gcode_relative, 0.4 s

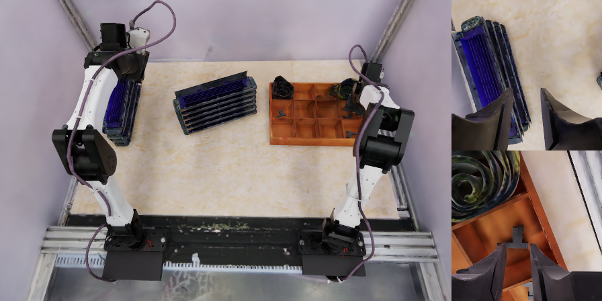R 473 -446 50, 49 -24 -84, -43 -90 0, 26. L 493 312 239, 70 -1 -71, -24 -94 -22, 30. Camera -184 -40 956, 48 6 -88, 3 -100 -6

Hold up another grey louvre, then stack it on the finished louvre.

T1 G91 G1 X2.2 Y-0.5 Z-9.8 A-0.5 B-0.3 C-0.1 S26.0
T2 G91 G1 X10.9 Y31.8 Z-6.3 A1.0 B2.9 C7.6 S30.5
